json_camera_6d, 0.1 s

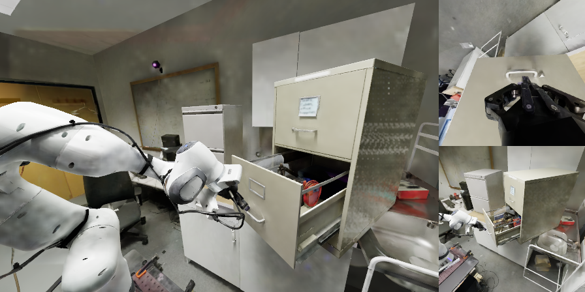R 104 240 569, 59 69 41, -38 -21 90, 0. Camera 639, -5 -97 -24
{"arm": {"position": [0.104, 0.240, 0.569], "rotation": [-0.712, 0.688, -0.140, -0.382, -0.212, 0.900], "gripper": 0.000}}

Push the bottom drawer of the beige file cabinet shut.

{"arm": {"position": [0.109, 0.237, 0.566], "rotation": [-0.712, 0.689, -0.137, -0.369, -0.201, 0.907], "gripper": 0.000}}
